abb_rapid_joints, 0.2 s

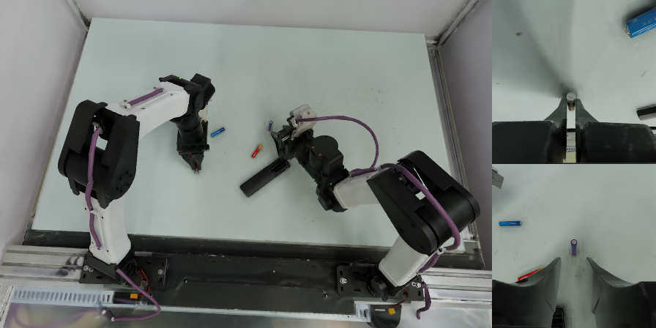R joints 34 107 31 64 0 0, 369 -59 63, 81 54 -22, 55 -83 0, 34. L joints -22 119 80 -58 5 -26, 282 161 17, -14 -4 -99, 7 -100 3, 9. Camera -27 21 821, 36 1 -93, 5 -100 1
T_ROB_R: MoveAbsJ [33.6,107.4,30.8,63.6,0.3,0.5], vmax, fine, tool0;
T_ROB_R: g_MoveTo 33.6;
T_ROB_L: MoveAbsJ [-22.0,118.6,80.2,-58.3,5.2,-25.7], vmax, fine, tool0;
T_ROB_L: g_MoveTo 9.4;

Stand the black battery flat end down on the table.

T_ROB_L: MoveAbsJ [-27.2,101.6,70.2,-32.6,3.1,-19.9], vmax, fine, tool0;
T_ROB_L: g_MoveTo 0.0;
